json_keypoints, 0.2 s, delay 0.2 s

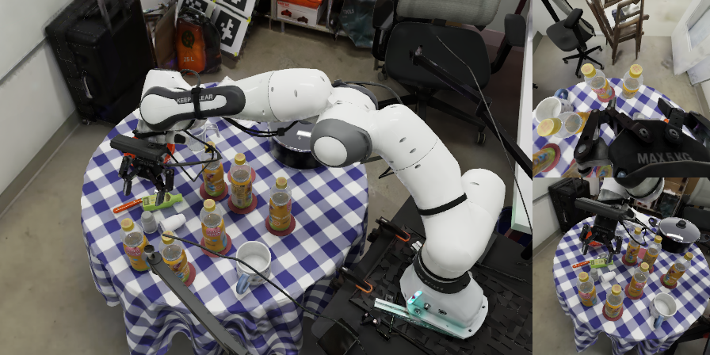R 691 336 212, -20 61 -77, 95 30 0, 84. Camera -29 715 1276, 38 -48 -79, -78 -63 0
{"arm": {"points": [715.3, 263.0, 303.7, 642.1, 320.6, 212.0, 740.9, 352.1, 211.6]}}

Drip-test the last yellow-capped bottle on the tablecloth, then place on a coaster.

{"arm": {"points": [693.9, 331.9, 220.3, 621.2, 389.6, 128.3, 719.8, 420.6, 128.0]}}
